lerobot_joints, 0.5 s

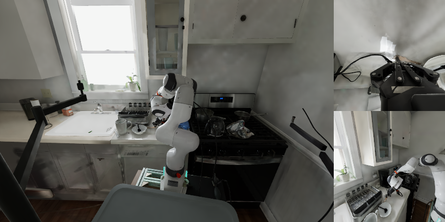R joints -15 24 47 -130 88 180 -116, 529 275 17, 34 49 -80, -80 60 2, 0. Camera -655 -66 705, 90 17 -39, 18 -98 0
{"j1.pos": -15.4, "j2.pos": 24.0, "j3.pos": 46.6, "j4.pos": -130.2, "j5.pos": 87.5, "j6.pos": 179.7, "j7.pos": -115.7, "grip.pos": 0}

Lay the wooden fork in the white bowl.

{"j1.pos": -20.9, "j2.pos": 19.2, "j3.pos": 46.7, "j4.pos": -134.1, "j5.pos": 97.1, "j6.pos": 178.7, "j7.pos": -123.5, "grip.pos": 0}
